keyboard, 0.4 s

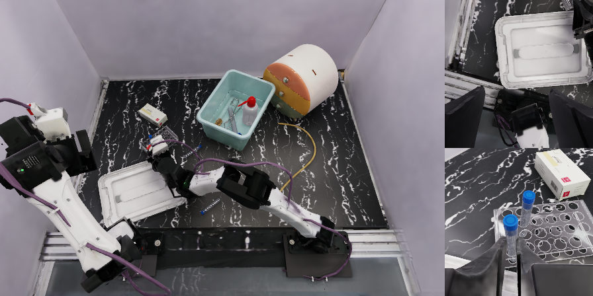R -274 885 512, -58 4 82, 82 0 58, 11. L -380 622 317, -18 77 61, 96 0 28, 67. Camera 949, -1 86 50, 100 1 0

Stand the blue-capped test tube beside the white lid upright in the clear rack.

R> d1 r1 w2 x11
